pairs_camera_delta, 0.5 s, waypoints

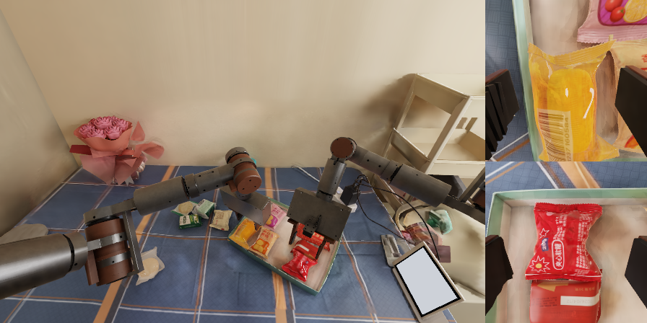R 172 233 635, -28 94 18, -82 -34 46, 69. L 20 190 743, 11 70 71, 82 34 -46, 61. Base. Camera 639, 1 -82 -58

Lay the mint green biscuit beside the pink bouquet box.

R: position x=+0 y=+0 z=+0 grip=+1 | L: position x=-4 y=-33 z=-22 rotation rx=-0.6 ry=-1.2 rz=-0.8 grip=-1 | base forward=+0 left=+0 turn_left=+0.0
